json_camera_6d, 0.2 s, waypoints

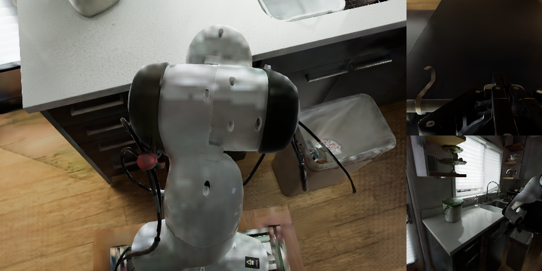R 89 -79 1088, -11 9 99, -97 23 -13, 0. Camera 855, 0 -41 -91
{"arm": {"position": [0.089, -0.079, 1.088], "rotation": [0.237, 0.969, -0.065, -0.965, 0.228, -0.129], "gripper": 0.000}}

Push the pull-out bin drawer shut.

{"arm": {"position": [0.070, -0.141, 1.115], "rotation": [0.240, 0.970, 0.049, -0.963, 0.244, -0.116], "gripper": 0.000}}
